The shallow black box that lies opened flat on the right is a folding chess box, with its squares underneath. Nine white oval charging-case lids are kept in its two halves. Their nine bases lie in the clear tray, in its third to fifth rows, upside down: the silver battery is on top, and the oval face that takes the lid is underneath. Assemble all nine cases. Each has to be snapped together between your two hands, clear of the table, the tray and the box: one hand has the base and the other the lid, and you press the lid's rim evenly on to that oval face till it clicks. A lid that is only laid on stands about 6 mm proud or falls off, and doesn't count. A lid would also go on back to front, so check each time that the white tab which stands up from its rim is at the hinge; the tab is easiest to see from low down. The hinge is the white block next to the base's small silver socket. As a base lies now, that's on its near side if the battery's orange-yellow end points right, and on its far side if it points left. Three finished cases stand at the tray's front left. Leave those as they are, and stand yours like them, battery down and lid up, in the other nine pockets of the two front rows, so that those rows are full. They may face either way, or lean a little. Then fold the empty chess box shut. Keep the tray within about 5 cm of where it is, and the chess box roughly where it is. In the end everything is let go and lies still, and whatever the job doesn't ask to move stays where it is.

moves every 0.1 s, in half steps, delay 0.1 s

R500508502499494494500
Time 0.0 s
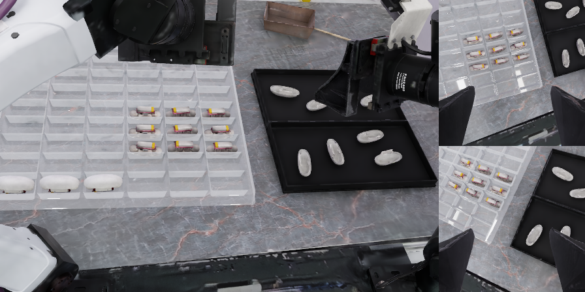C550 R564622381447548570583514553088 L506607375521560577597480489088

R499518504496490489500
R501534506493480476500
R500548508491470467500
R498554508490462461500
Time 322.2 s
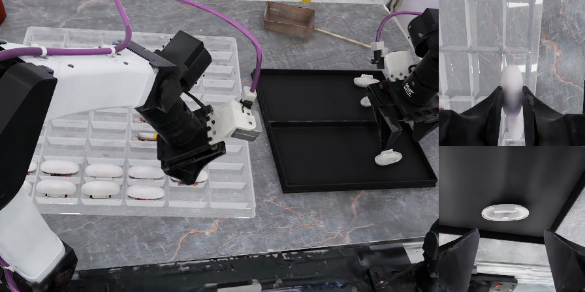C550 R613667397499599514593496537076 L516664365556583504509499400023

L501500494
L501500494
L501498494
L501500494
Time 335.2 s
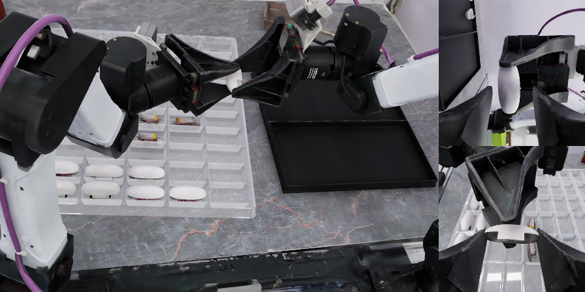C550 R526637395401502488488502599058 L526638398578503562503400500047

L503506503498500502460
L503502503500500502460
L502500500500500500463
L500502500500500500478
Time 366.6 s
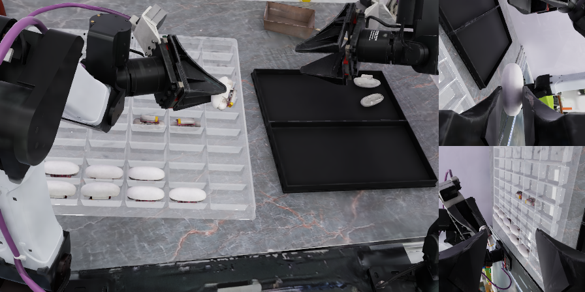C550 R558639416414537536542590509056 L522641393589513543526408472023

R579566484488462444511 L491538465530540539490
R581558487490464443508 L492538463530540539490
R582554489490466443500 L490538461528540539490
R584552490490468443510 L490538459528540539490
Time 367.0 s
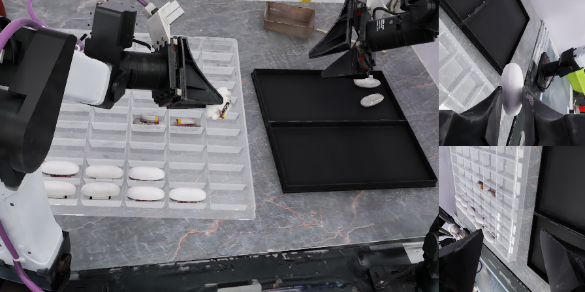C550 R569646422423558526563576515067 L522644390592523531536419454023

R586548490492468443510 L491540455526540538490
R588546492492468443507 L491540455526542538490
R589542495492468443500 L494538454526542538490
R589538497490468443500 L495538456526542538490
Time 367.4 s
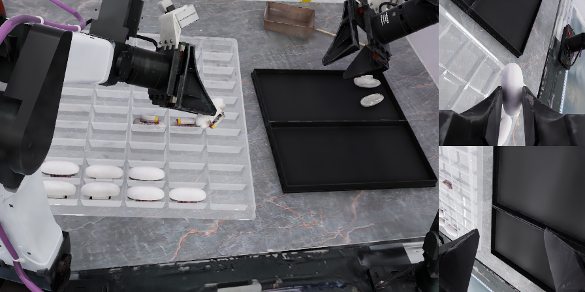C550 R582652428440578518580555525076 L520647387591537520541436435023

R590538499490470443500 L493542456526540538490
R591536497490470443500 L491544455526540540490
R593536498490472443500 L489544457524540540490
R594532500490472443500 L490540461526540540490
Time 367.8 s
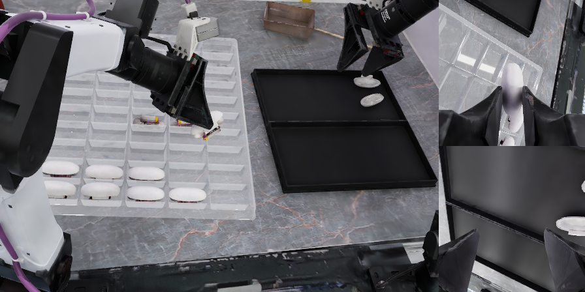C550 R593657434461591514588532535076 L519650383586550511538453420023

R593530504490472443500 L489538465526540540490
R571522493489478459500 L490532471518530530490
R563524491488478461500 L489530473516530530490
R558524488488480463500 L489528475516528528490
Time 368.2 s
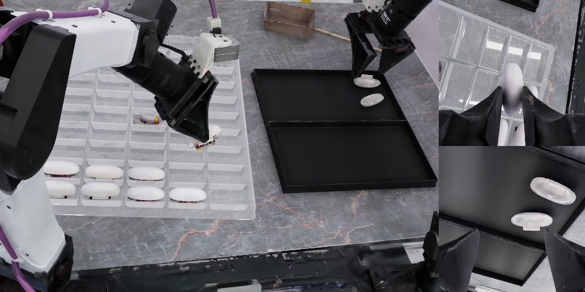C550 R604662439482598512589511544076 L519654380578563506531470410023

R549518490491482467500 L493522476515526526490
R536524485489484473500 L493524474516528528490
R524524483491486477500 L490524471520532531490
R514520481491490484500 L489524475522532531490
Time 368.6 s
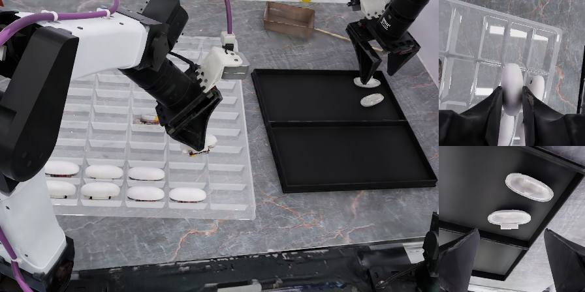C550 R610665441494599511587499549076 L518657377570572503524481405023

R509518479490492490500 L491522477520530529490
R503520476487492493500 L490522481517524524490
R500518473487492495500 L489520483512518519490
R498518473487492495500 L491522484507514516490
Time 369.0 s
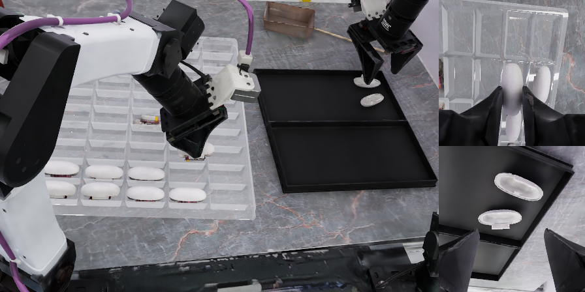C550 R612665442498599513587495550076 L518659376561579504514494401023

R498516473486494497500 L491528484503512513490
R496514472488494497500 L492534480499512512490
R495512476488496497500 L494534480498512510490
R496506479490496498500 L496530481496510507490
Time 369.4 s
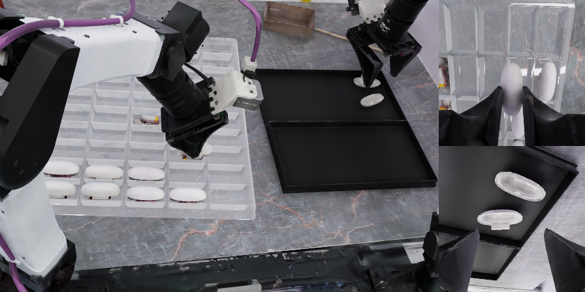C550 R612666441499599511586495551076 L517660376558581506511499401023

R499500487 L498528481495508505490
R501496494 L498526481495508505490
R502496498 L498526479495506505490
R502496500 L498526479493506505490
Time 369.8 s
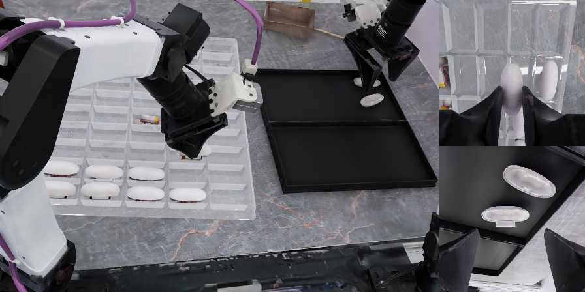C550 R612667438500600506585497553076 L517660376557582506510501400023

R502496502 L498522481493506505490
R501496504 L500514490495504503490
R501496504 L499510494
R501496504 L499510494
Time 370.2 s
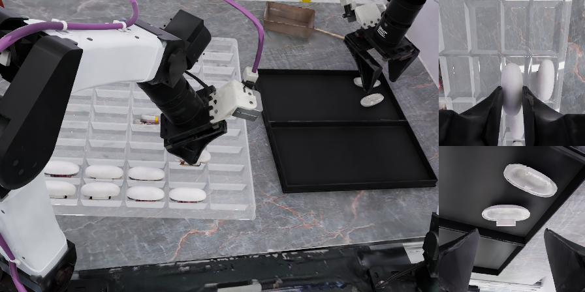C550 R612667438500600506585497553076 L517662374556583504507500400023

R501498504 L497506495
R501498504 L497504495
R501496504 L499502496
R501496504 L499502496
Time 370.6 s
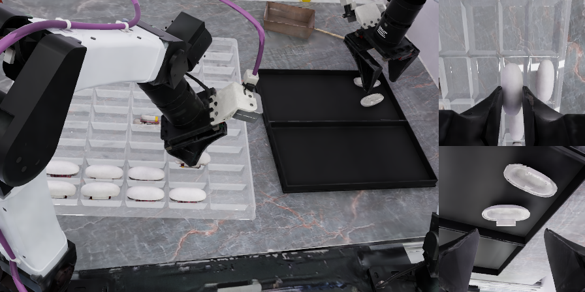C550 R612667438500600506585497553076 L517663374555583503507499400023

R501496504
R501498504
R501498504
R501498504
R501498504
R499498504
R499498504
R499498504
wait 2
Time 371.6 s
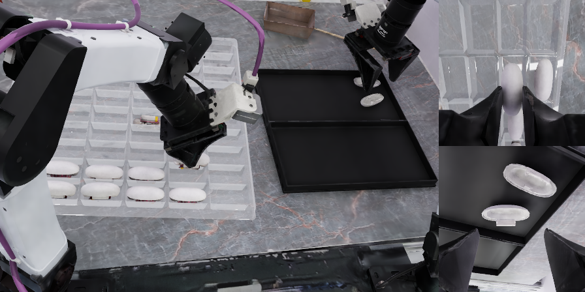C550 R612667438500600506585497553076 L516663374555583502507498400023

hold
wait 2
R499512494496504501500 L498516498
R497522487489506502500 L495532495
R497524487489506502500 L497532495
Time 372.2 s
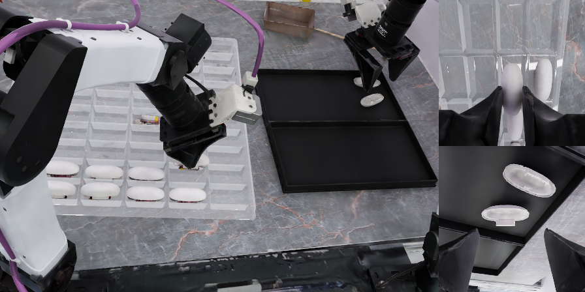C550 R612667438500600507585497553076 L516665373555584501507497400023

R497534485487506501500 L503528507
R498536481485504501500 L509518516508500493490
R498530483487504501500 L509512516510500494490
R498532483487504501500 L509510516507500495490
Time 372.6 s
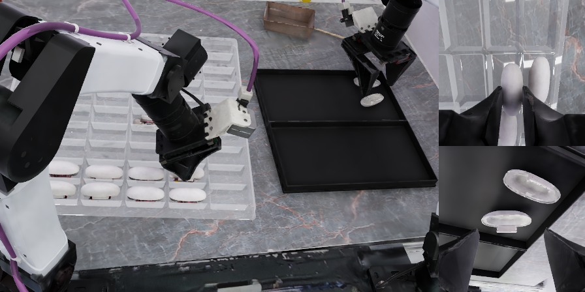C550 R612670438500600504585498552076 L515670371554584500507495400023

R498528483487504501500 L510506521507500495490
R498526483489502502500 L510506521507500495490
R496522483489502502500 L508504518507500495490
R496522483489502502500 L507500516507500495490
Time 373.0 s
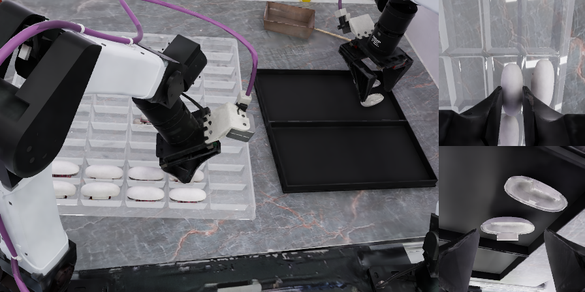C550 R612674437500600500585500552076 L515672371554584500507496400023

R496524483490502500500 L507496514505500495490
R498528483488502499500 L505496513505500495490
R498522483490502500500 L506496511505500495490
R499516485492504500500 L506496511505500495490
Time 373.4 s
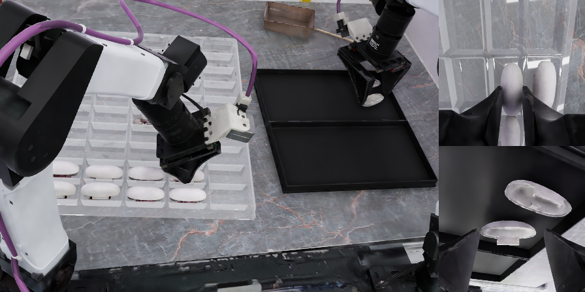C550 R612676437501600498585501552076 L515673372554584500507496400023

R499510487494504501500 L506496511
R499506487494504501500 L502496509
R499506487494502501500 L501496504
R499506487494502501500
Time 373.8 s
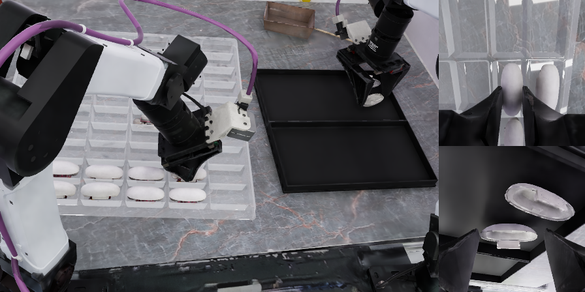C550 R612677436501600497586501552076 L516673373556583502506498400023

R499506487494502501500
R498506489
R498506491
R499504494
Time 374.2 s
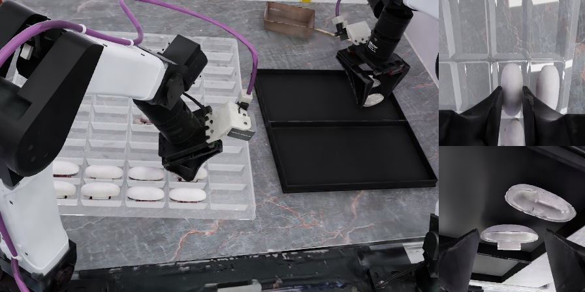C550 R612678436501600496586501551076 L517672373556583502506498400023

R501500496
hold
hold
hold
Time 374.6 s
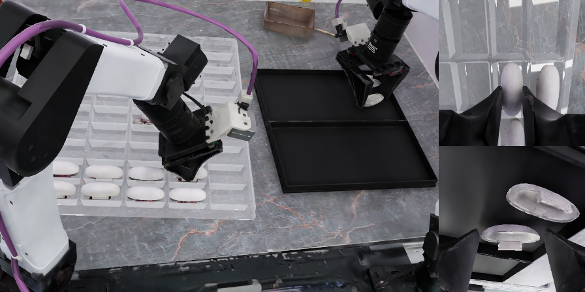C550 R612678435501600495586502551076 L517672373556583502506498400023

L500504500
L500508500
R500500500500500500472 L500508500500500502514
R500500500500500500472 L500506502500500500505
R500500500500500500480 L501504504
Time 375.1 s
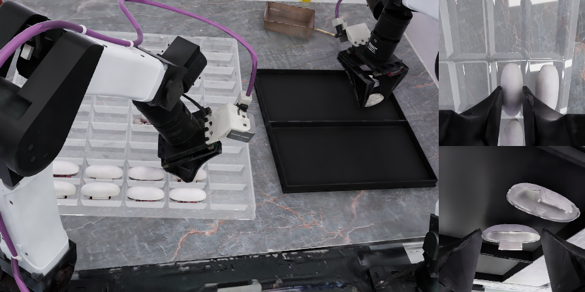C550 R612678435501600495586502551069 L516673373556583502506498400023

R500500500502500500491 L501504496
R500500500502500500491 L501504496
R500500500500500500491 L501506496
L501504496
R500484498 L500494498
R500468500 L502484500
R500460500502498502490 L500464500
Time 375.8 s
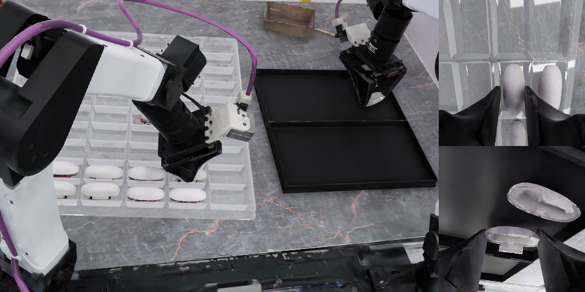C550 R612678435501600494586502551058 L516673373556583502506499400028

R499454506505498505490 L502444502
R493452503509494508490 L503434505500498500500
R485446501512492513490 L505430507501496496500
R474434498516488520490 L504432511495488487505
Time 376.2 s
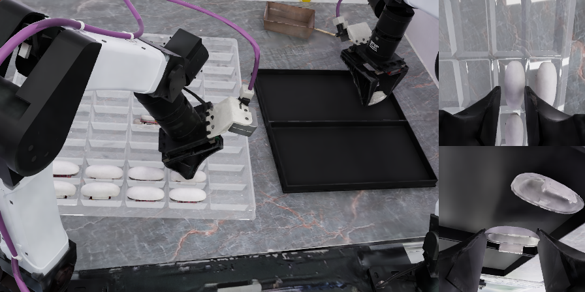C550 R611676434500600493586504551058 L516670373555583500506496400028

R465424492519484527490 L503436515486480479505
R448428485522480531490 L503440523480470469505
R435438480525478536490 L505442526475466464500
R425450480526476540490 L511446525474464462500
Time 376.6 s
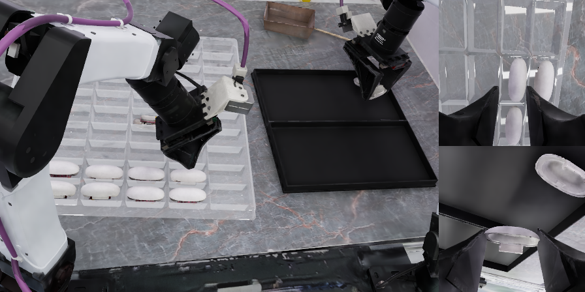C550 R608669431491599496583510555058 L515664375562579500514489402032

R414454483530474543490 L515446526472464459500
R404452489533472546490 L518446530472464457507
R400452491535470546490 L519448535473464455507
R400448491535470546490 L517452534472464457506
